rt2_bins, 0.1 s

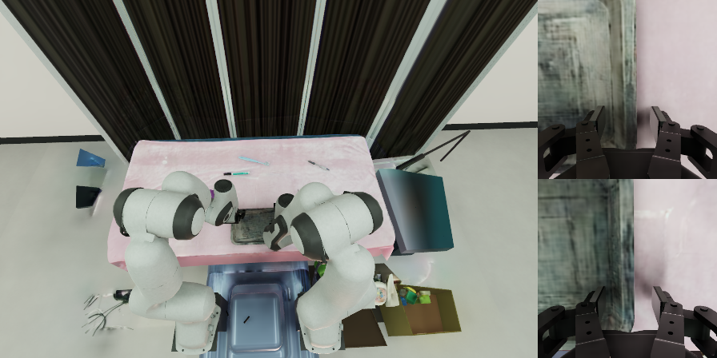R 335 -114 23, 0 0 -100, 2 -100 0, 45. L 402 133 21, -1 1 -100, -1 100 1, 44. Camera -106 -43 1213, 53 0 -85, -1 -100 0

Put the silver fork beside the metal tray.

0 128 128 128 128 128 128 121 128 128 128 128 128 128 123
